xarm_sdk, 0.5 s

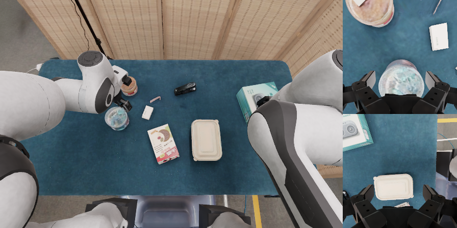R 332 -257 315, 0 0 -100, -100 0 0, 85. L 472 252 106, 1 1 -100, -45 -89 -1, 85. Camera 146 3 855, 37 2 -93, 7 -100 1
right.set_servo_cartesian([331.7, -257.1, 314.9, -179.9, -0.2, -89.9])
right.set_gripper_position(849)
left.set_servo_cartesian([471.7, 252.2, 106.2, -179.5, -0.2, -26.5])
left.set_gripper_position(850)

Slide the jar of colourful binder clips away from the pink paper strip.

left.set_servo_cartesian([475.6, 248.9, 46.4, -179.9, 0.1, -26.5])
